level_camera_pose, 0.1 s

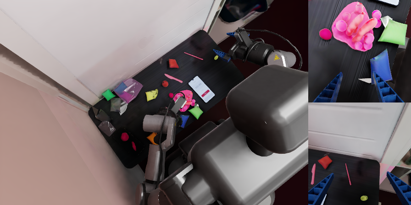R 314 1052 455, -64 57 51, 63 2 77, 101. L 93 1190 133, 26 93 27, 82 -6 -57, 55. Camera 1243, 0 99 16, 100 0 0
R579763364436557551563502577101 L523797283526593527582494443055

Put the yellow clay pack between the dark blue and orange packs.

L520797287525593529579498439056
